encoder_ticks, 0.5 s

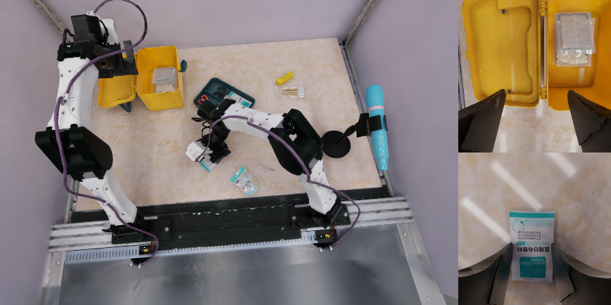R joints 45 128 95 -56 -39 -87, 243 55 18, -44 47 -76, 73 69 0, 54. L joints 2 119 119 -51 0 0, 520 329 192, 62 2 -78, 4 -100 0, 84. Camera -36 -3 840, 34 -1 -94, -8 -100 -2
2564,3501,3131,1415,1603,1054,54,2072,3402,3399,1471,2051,2052,84

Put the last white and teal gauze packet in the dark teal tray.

2558,3447,3182,1339,1614,1124,14,2072,3402,3399,1471,2051,2052,84
